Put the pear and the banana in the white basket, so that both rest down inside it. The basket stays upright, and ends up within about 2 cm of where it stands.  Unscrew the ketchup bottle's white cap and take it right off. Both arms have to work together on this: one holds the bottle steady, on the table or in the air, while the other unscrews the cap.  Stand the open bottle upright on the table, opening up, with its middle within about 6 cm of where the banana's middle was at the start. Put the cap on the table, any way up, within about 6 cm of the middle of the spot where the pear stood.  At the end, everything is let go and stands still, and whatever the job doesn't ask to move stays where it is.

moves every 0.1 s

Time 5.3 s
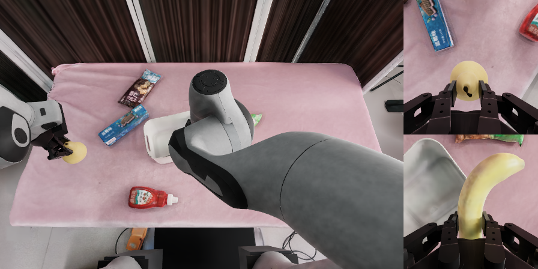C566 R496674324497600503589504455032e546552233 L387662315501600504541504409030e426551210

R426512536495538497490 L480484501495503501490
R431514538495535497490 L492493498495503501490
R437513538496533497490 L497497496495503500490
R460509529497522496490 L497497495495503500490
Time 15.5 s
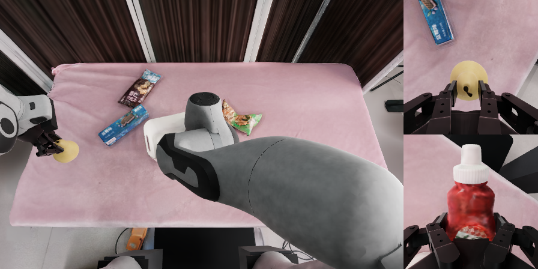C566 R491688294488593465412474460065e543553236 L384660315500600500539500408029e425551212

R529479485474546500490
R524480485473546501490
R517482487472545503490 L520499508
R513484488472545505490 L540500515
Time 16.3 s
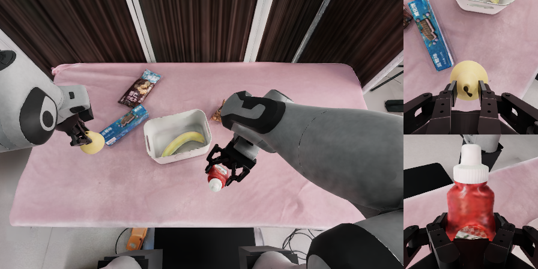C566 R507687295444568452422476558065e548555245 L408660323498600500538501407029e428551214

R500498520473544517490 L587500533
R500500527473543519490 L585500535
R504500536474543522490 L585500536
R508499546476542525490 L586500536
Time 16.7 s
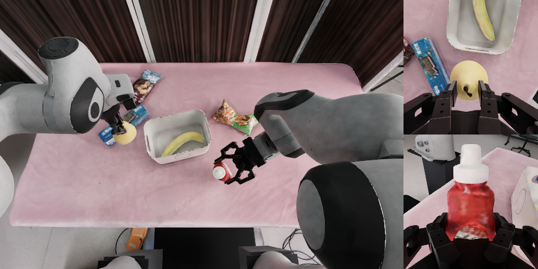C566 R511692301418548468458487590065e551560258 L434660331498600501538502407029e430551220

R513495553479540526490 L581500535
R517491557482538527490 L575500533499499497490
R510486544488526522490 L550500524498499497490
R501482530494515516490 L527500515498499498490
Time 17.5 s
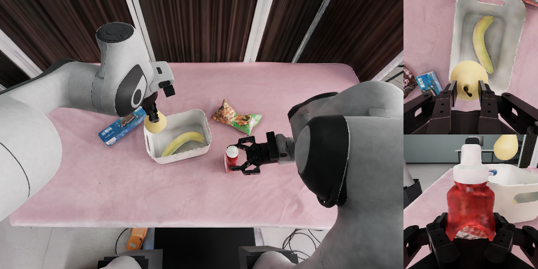C566 R519695315403525495495501600065e557570273 L456660341499600502538502407029e432552231

R489482509501502505490 L501496500
R492484505501501504490 L501498498
R496488501501501503490 L501499498
R499491499 L501500498
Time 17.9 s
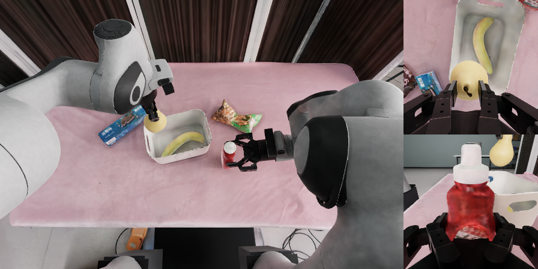C566 R516692317402521496496500600065e556570273 L456660341500600501539501408029e432552231

R500494498
R501496498
R501497497
R501499497
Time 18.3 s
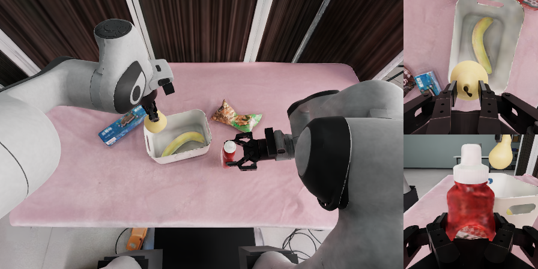C566 R516691317402521497496499600065e556570272 L456660340500600500539500408029e432552232

R502500497
R502501499
R502501500
hold
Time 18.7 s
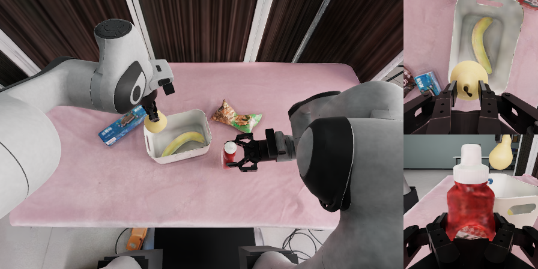C566 R516691316402520497497500600065e557569272 L456660340500600500538500408029e432552232

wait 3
R500505500 L499514500
R500508500 L498529500
R500511500 L497545501
R500515500 L497557502
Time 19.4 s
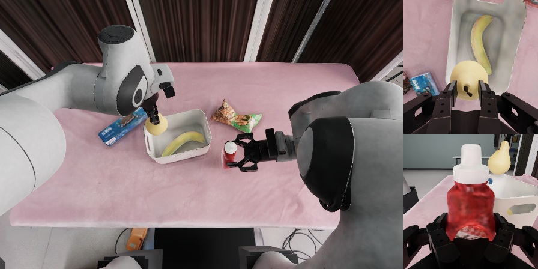C566 R516691316402520497497500600065e557569272 L456666340501600498538498408029e432553235

R500518500 L497562502
R500521501 L497562502
R500519501 L497557502503500502490
R500517502 L497552502503500502490
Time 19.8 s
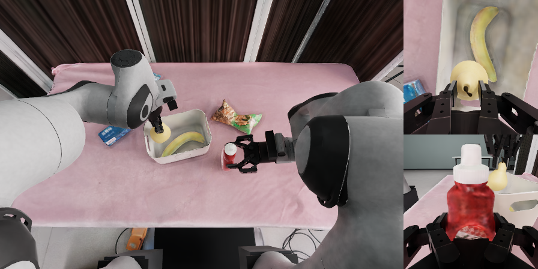C566 R516693315402520498498501600065e557571273 L456683340502600497538497408029e432556245

R500514503 L498541502503499502490
R500512504 L498532502504499502490
R500511505 L497520503504499502490
R500511505 L497511503504499502490
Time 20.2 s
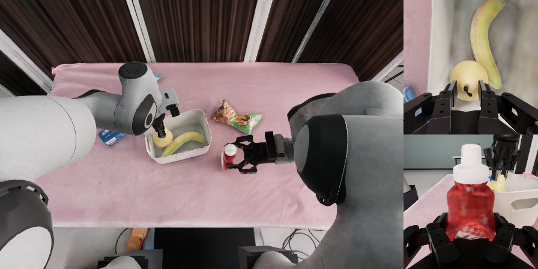C566 R516694315402520498498500600065e557571274 L456692340501600496538496407029e432558251

R500510504 L497505502504499502490
R500508503 L496502502504499502490
R500505501 L496502502504499502490
L496502502504499502490
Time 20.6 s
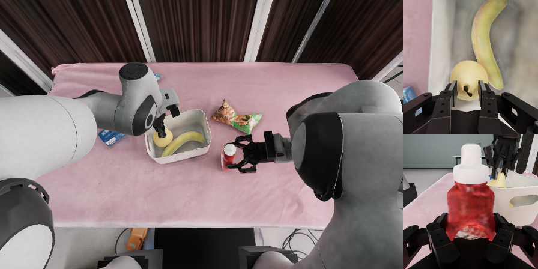C566 R516696316402521497497500600065e557573275 L456693341501600498538497407029e432559251

L497502500503499501523
L498502499502499501523
L499483498501500501523
L500465498501500501515
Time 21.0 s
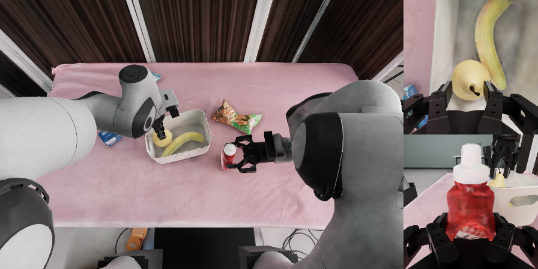C566 R516696316402521497497500600065e557573275 L455693341500600500539500408049e432558250

L507443495500500500506
L513427491
L534424481498500500510
L554428474498500499510
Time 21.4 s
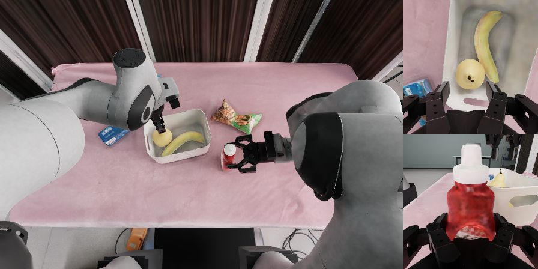C566 R516696316402521497497500600065e557573275 L459675341499600503539503408057e433554240

L574448466497500499509
L584467461497500499500
L588485459496500499500
L587495459495500499500
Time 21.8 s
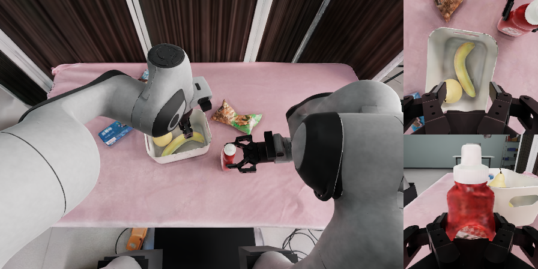C566 R516696316402521497497499600065e557573275 L483665331499600505538505408062e436552231

L586500461495499499500
L586501464495499499500
L581501468495499499500
L576502472495500500500
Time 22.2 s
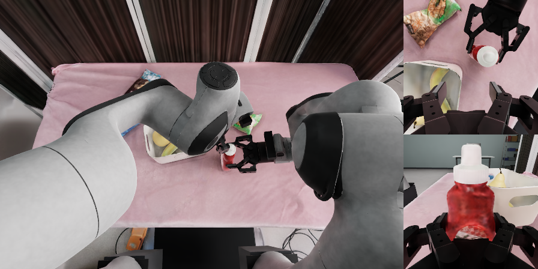C566 R516696316402521497497499600065e557573275 L508665319501600504539504408062e440553231

L551501483495500501500
L528501493495500501500
L510500500495500501500
L502499503496500502500
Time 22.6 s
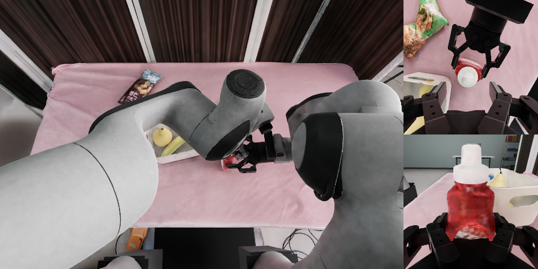C566 R516696316402520497497499600065e557573275 L518666316502600503539503408062e442554234

L500498502496500502500
L501498501496500502500
L501498500497500501500
hold
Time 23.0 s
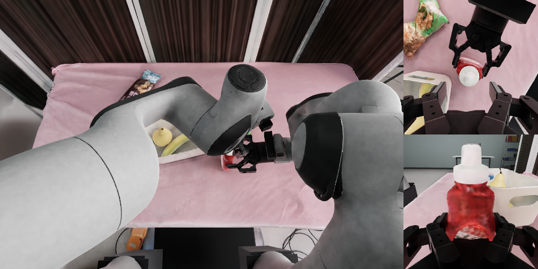C566 R516696316402520497497499600065e557573275 L518666317500600501539501408062e443554236

L502500499
L501500498
L501500498
hold
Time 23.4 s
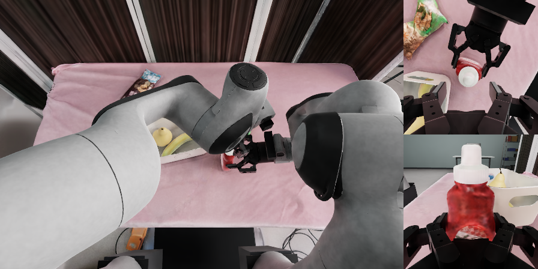C566 R516696316402520497497499600065e557573275 L518666316500600500539500408062e443555237

hold
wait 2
L499511500
L500523500
L500532500
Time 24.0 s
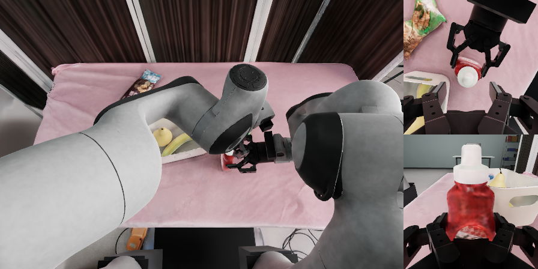C566 R516696316402520497497499600065e557573275 L518668316499600499539499408062e443555238

L500539501
L501535502
L501530502
L501519503
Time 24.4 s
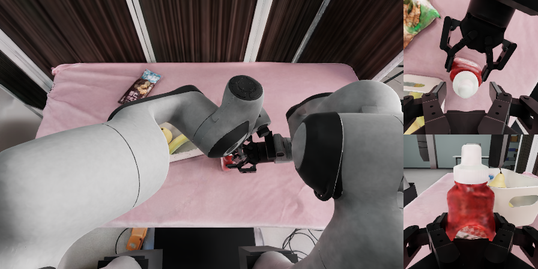C566 R516696316402520497497499600065e557573275 L518677315499600497538498408062e445557243

L500510503503499499500
L500505503503499499500
L500503504504499499500
L500503504504499499460
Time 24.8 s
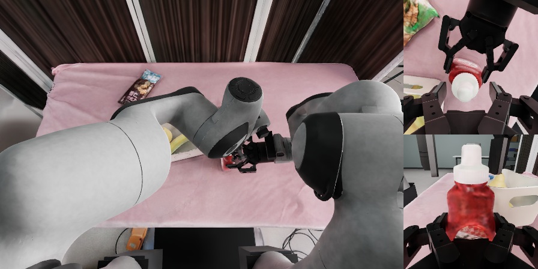C566 R516696316402520497497499600065e557573275 L518678316499600497538498408060e445557244

L500503504504499499460
L499503502503499500460
L498503500501500500460
L498501500501485500460
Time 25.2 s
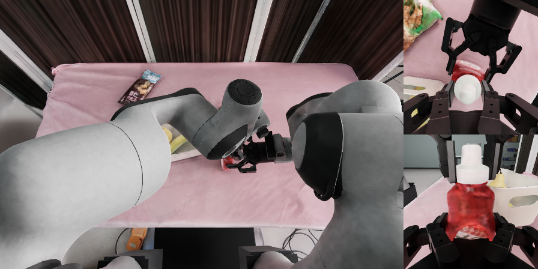C566 R516696316402520497497499600065e557573275 L518679317500600500540500408036e445557244

L498500499500470500463
L498500499500458500464
L498499499500453500464
L498499499500451500490
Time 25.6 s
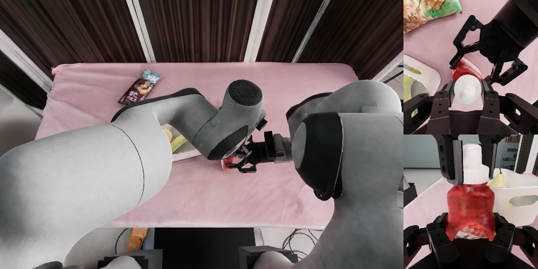C566 R516696316402520497497499600065e557573276 L518679317500600500572501431036e445557243

L498499499500450500490
L498498498500449499490
L498498498499449499490
L498497498499449499490
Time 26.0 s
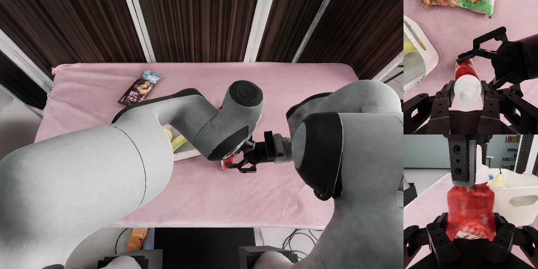C566 R516696316402520497497499600065e557573276 L518679317499600501597501476036e446557243

L498496498499449499490
L498495498499449499490
L498494498499449499490
L498490498499464499490
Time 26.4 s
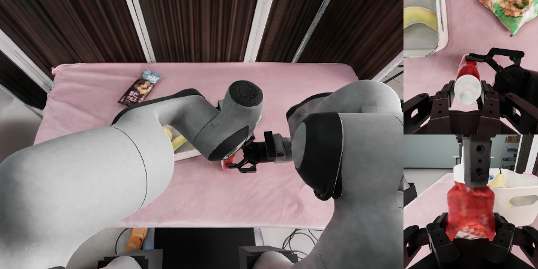C566 R516696316402520497497499600065e557573276 L518679317499600501597501526036e446557242

L498486498499479499490
L498483498499490499490
L498481498499495499490
L498471498498497500490
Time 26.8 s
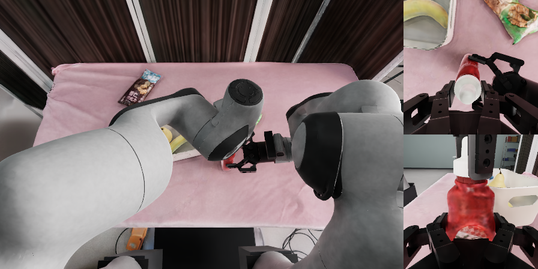C566 R516696317402520497497499600065e557573276 L518677317500600502593499538036e446557241

L498463497
L498466497
L499474496
L500484494
